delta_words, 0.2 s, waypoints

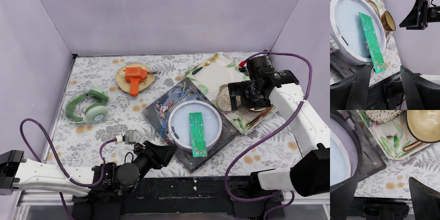R 292 672 410, 1 92 40, 100 -4 7, 84. L -1 658 245, 58 11 81, 49 -84 -24, 48. Camera 847, -2 86 51, 100 2 0

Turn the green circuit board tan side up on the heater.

R left 8 up 5 away 3 tipaway 1 ccw 5 tipleft 3 open 1 L right 31 down 16 near 17 tipnear 7 ccw 6 tipright 14 open 1
